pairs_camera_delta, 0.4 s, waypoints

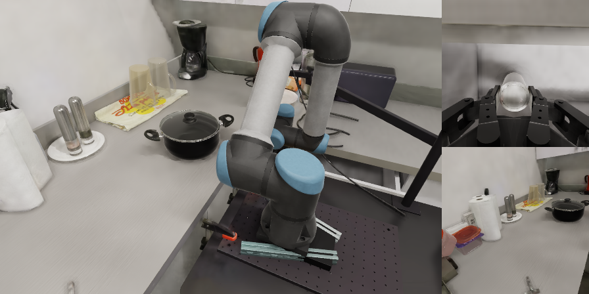R 267 68 1250, 5 74 67, 91 25 -34, 38. Camera 675, 0 -82 -58

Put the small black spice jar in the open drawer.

position x=-2 y=+7 z=+1 rotation rx=-0.6 ry=-0.1 rz=+0.3 grip=-38
